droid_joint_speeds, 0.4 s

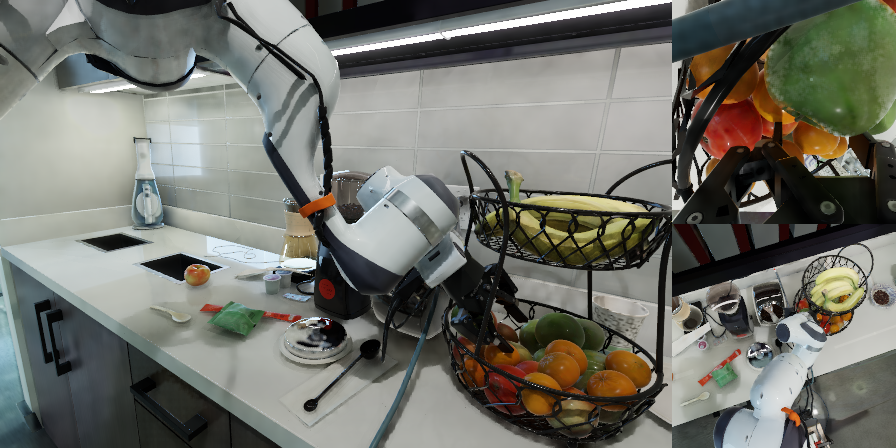R joints -14 40 -29 -103 -68 171 150, 589 -487 113, 24 -67 -70, 82 -24 52, 60. Camera 13 -479 402, 84 49 -22, 51 -86 3

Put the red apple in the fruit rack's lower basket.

[0.57, -0.55, -0.37, -0.58, -0.12, -0.14, 0.10, 0.32]
